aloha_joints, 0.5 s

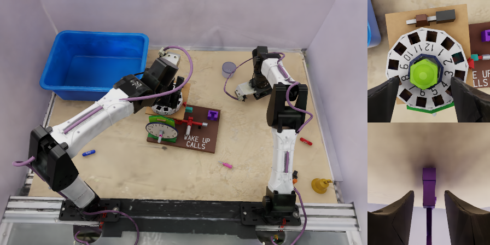R joints 1 143 120 -59 17 -114, 526 -376 17, 12 -29 -95, 92 40 -1, 40. L joints -42 93 86 -43 -20 -18, 340 66 218, 67 -15 -73, -26 -96 -4, 70. Camera -158 -1 963, 47 0 -88, 2 -100 2
[-0.730, 1.620, 1.508, -0.752, -0.348, -0.322, 0.78, 0.021, 2.498, 2.094, -1.028, 0.302, -1.990, 0.45]

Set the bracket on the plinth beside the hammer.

[-0.853, 1.864, 1.860, -1.205, -0.815, -1.090, 0.78, 0.018, 2.491, 2.072, -1.001, 0.299, -1.993, 0.45]
